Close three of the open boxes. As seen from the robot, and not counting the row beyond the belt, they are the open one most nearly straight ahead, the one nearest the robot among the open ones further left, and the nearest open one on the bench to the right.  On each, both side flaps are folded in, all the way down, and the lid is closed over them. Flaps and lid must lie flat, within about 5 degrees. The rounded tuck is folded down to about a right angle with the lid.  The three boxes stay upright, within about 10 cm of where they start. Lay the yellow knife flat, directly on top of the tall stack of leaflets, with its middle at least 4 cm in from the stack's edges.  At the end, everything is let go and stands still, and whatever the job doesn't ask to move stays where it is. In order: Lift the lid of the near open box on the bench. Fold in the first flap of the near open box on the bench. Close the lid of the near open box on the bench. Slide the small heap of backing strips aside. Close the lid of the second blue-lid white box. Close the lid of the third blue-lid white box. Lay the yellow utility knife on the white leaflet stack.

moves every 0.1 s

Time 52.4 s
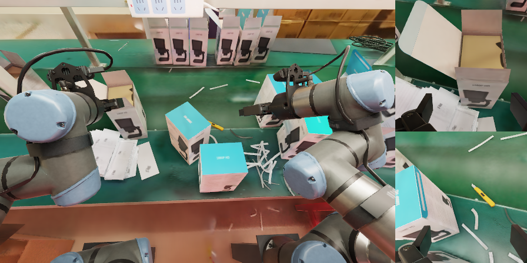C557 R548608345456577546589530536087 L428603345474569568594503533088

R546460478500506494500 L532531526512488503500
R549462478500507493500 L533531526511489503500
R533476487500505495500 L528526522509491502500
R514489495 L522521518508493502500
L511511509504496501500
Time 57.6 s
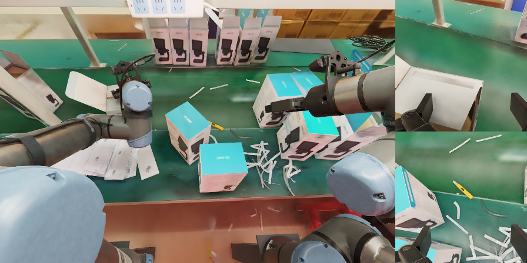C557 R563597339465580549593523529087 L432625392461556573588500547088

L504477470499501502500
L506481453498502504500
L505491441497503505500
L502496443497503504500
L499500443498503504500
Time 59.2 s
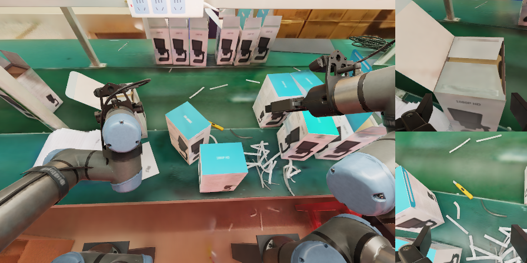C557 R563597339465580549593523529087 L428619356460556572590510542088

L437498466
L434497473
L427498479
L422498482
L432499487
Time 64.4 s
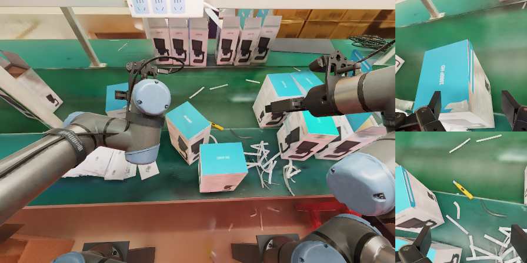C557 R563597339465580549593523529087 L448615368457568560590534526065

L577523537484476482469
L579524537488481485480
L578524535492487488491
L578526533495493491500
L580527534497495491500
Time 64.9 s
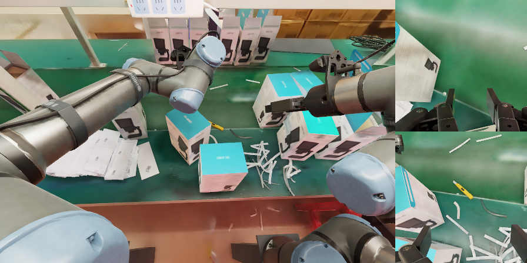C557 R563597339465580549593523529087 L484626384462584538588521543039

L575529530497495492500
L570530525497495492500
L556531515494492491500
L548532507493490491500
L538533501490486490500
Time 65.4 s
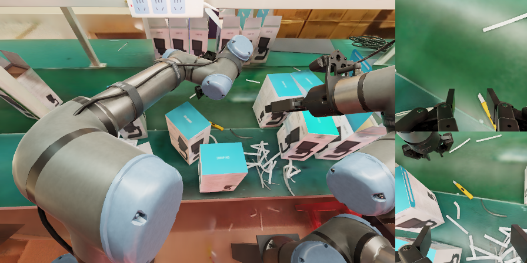C557 R563597339465580549593523529087 L511640393470592526584513552039

L537534499489484490500
L533536497485480488500
L530537496484477487500
L524538493481474486500
L520539490480473487500
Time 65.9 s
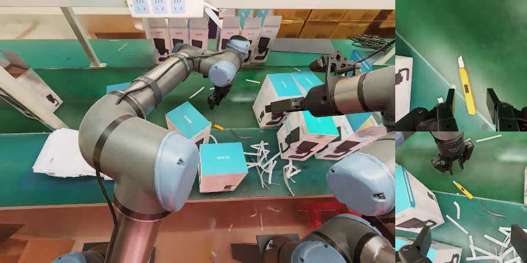C557 R563597339465580549593523529087 L525656390485599494565514575039

L512534489482477489500
L507528489486481491500
L502515494492490494500
L501508497496495498500
hold
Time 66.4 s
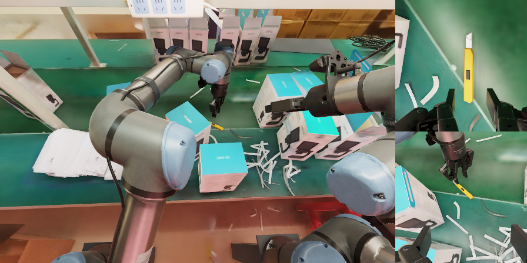C557 R563597339465580549593523529087 L528665387499597477549521584039

hold
hold
hold
L501522494
L501543488
L500552486
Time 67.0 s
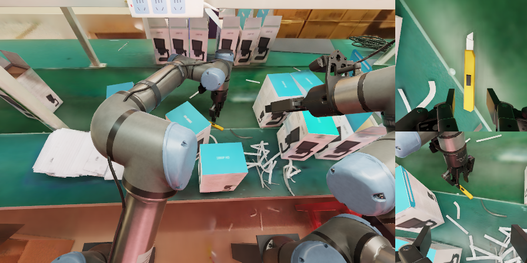C557 R563597339465580549593523529087 L528674385498597477549521584039

L500543489
L500527493500500500487
L500517495500500500487
L500507498500500500461
L499506496499500500473
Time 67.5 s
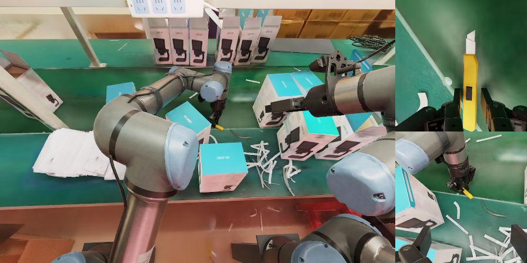C557 R563597339465580549593523529087 L528683383499597477549520585021

L499503498499500500475
L500504498500500500483
L499502497499500500483
L499501499499500500483
L500500500500500500490
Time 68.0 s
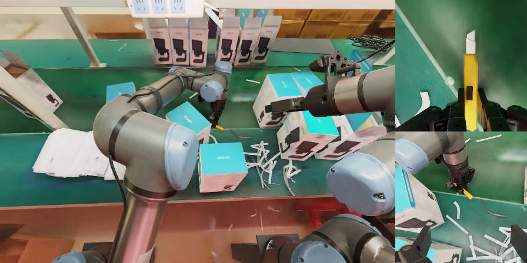C557 R563597339465580549593523529087 L528683382498597477549521584017

L500500500
hold
L499495500
L499495501
L499495500
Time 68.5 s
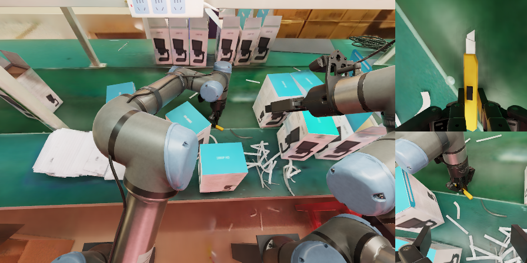C557 R563597339465580549593523529087 L528682382498597477550521584017

L500496502
L500498501
L500497501
L500498501
L500498501
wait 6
L500493500
L500486500
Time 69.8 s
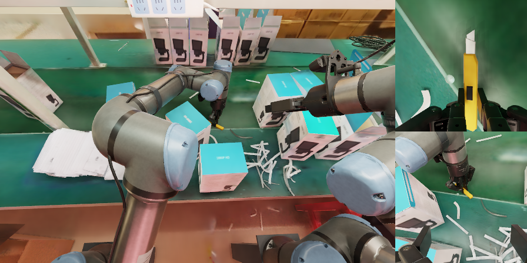C557 R563597339465580549593523529087 L528680383499597477550520584017

L500469499501500500490
L500457498503500500490
L500440494510500500490
L500432489516500499490
L500424483521501498490
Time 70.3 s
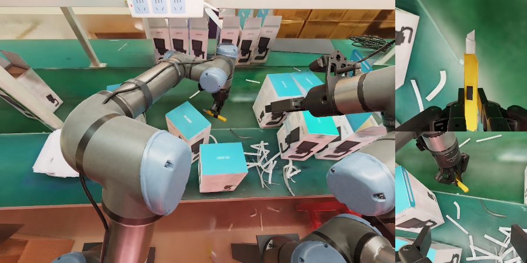C557 R563597339465580549593523529087 L527656380499600491549508587017

L499422481522501498490
L499423478521501498490
L498425477519501497490
L491430473513502495490
L484432470508503494490
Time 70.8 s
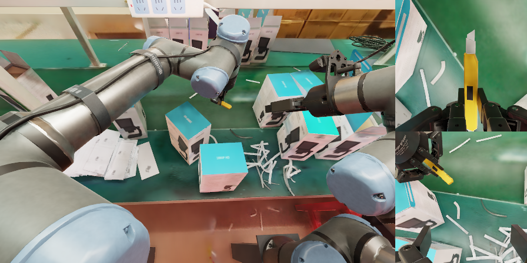C557 R563597339465580549593523529087 L525621370505598520551480584017

L469454468502503495490
L459473469500502496490
L446494471
L441499473
L432504475
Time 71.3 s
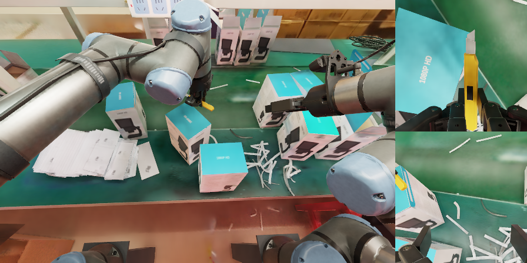C557 R563597339465580549593523529087 L504612357510597521551477583017

L428504476
L424504477
L423505478
L423506481499501500490
L424507483
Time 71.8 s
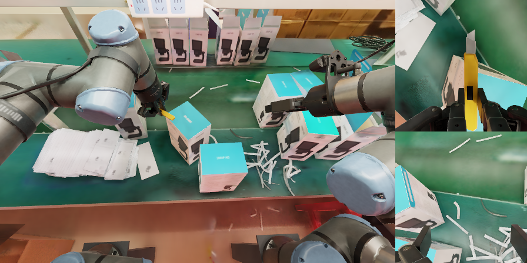C557 R563597339465580549593523529087 L469613347510597521552477582017

L428507486498501501490
L431508487
L434511489498500501490
L434514489497500500490
L435518489496501501490
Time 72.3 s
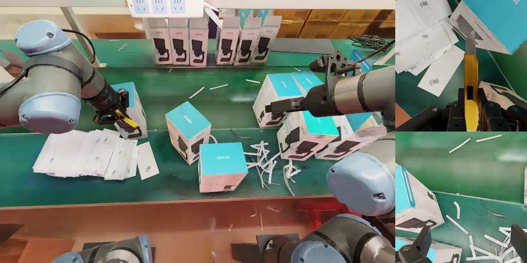C557 R563597339465580549593523529087 L437617342509598518552480583017

L435520490495501501490
L436524490495501502490
L436526491494500502490
L437531491493500503490
L438532492493500503490
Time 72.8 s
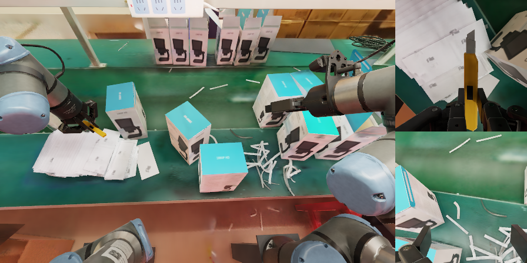C557 R563597339465580549593523529087 L408627338505599509553489584017

L439535492492500503490
L439536492492500503490
L439539493491500504490
L440540494491500504490
L451535496492500503490
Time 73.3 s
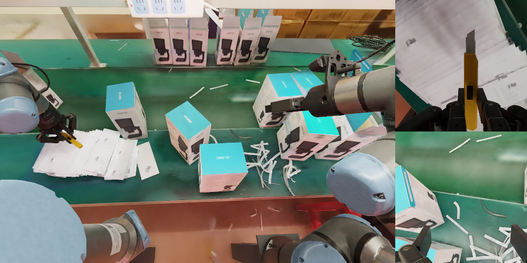C557 R563597339465580549593523529087 L380643335499600497553504584017

L461528497494500502490
L480515499497501501490
L491507499
hold
hold
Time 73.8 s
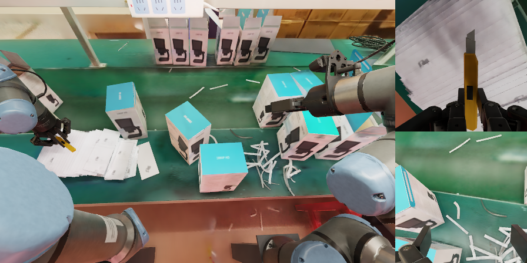C557 R563597339465580549593523529087 L373648334497600493554507584017

hold
L500514500
L500527500
L500530500
L501522500
L501513499
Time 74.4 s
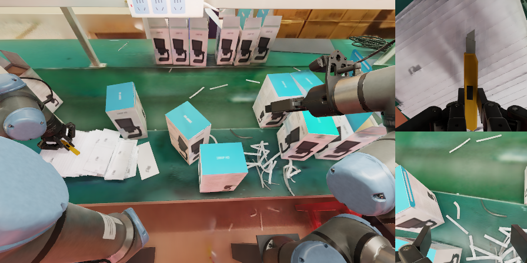C557 R563597339465580549593523529087 L373657334497600493554507584017

L501510499
L501505499
L500503500
hold
hold
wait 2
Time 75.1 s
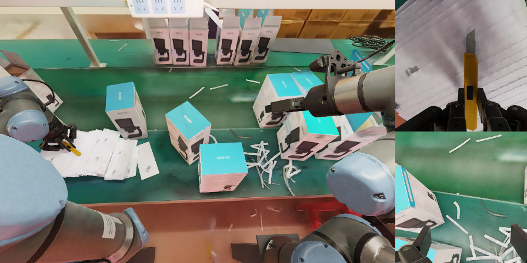C557 R563597339465580549593523529087 L373659334497600493554508584017

L501501500500500500527
L501500500500500500527
L501498500500500500536
L501496500500500500527
L501475502500500500534
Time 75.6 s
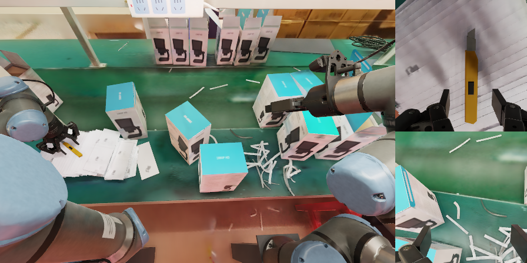C557 R563597339465580549593523529087 L373658334498600492554508584052

L501455504500500501521
L501434506501500501534
L502430505500500501521
L501452504501500500515
L501479502
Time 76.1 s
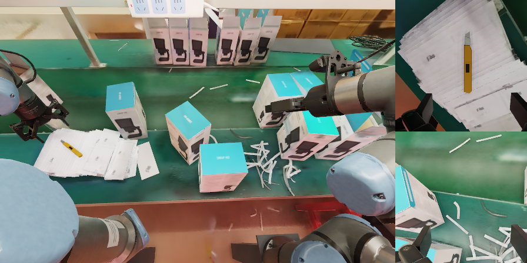C557 R563597339465580549593523529087 L373634336497600493554508584087

hold
hold
hold
hold
hold
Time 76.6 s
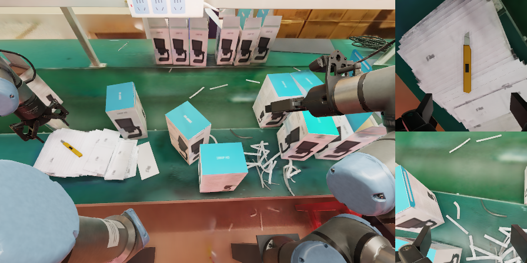C557 R563597339465580549593523529087 L373634336497600493554507584087

hold
hold
hold
hold
hold
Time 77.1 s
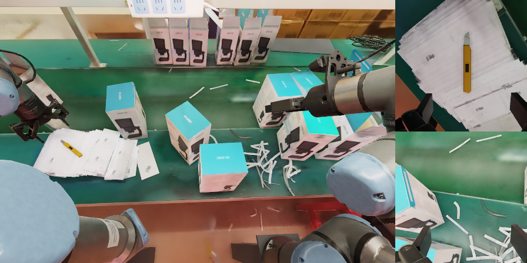C557 R563597339465580549593523529087 L373634336497600493554507584087

hold
hold
hold
hold
hold
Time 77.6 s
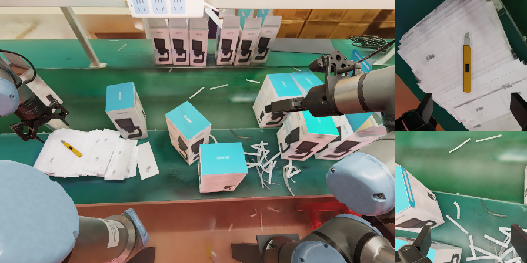C557 R563597339465580549593523529087 L373634336497600493554507584087

done
